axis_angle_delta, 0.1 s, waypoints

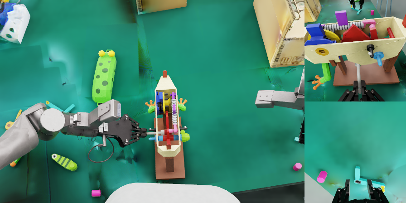R 397 -401 47, -10 -15 -98, 90 -43 -3, 36. L 410 59 94, 4 -87 -49, -100 1 -8, 6. Camera 7 -6 1010, 48 3 -88, -4 -100 -6

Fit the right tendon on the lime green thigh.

right position: -0.2 -0.4 -0.9; rotation: -0.88 -0.08 -0.46 0.7; gripper: 2.7
left position: 0.0 0.1 0.0; rotation: -0.61 0.20 -0.77 0.4; gripper: 0.0
